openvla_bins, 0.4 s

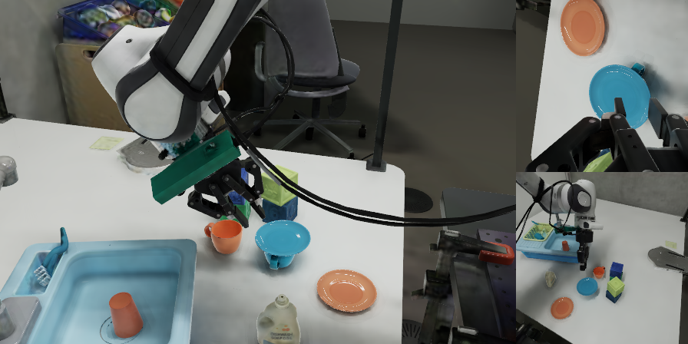R -11 71 784, 55 70 45, -83 50 23, 30. Camera 569, 0 -87 -50

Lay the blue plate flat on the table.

120 132 138 128 124 129 84
